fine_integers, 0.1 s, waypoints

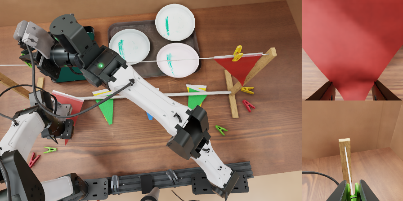R 349 304 368, 15 97 -20, 99 -16 -2, 14. L 207 313 31, -2 0 -100, -5 -100 0, 38. Camera 50 -6 853, 32 -2 -95, -5 -100 0
34924,30416,36751,-14897,-12494,-12012,1370,20724,31345,3121,-31398,791,321,3819

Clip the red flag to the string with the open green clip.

34703,29175,38598,-14599,-12502,-12313,0,20750,31354,3789,-31472,731,0,2510
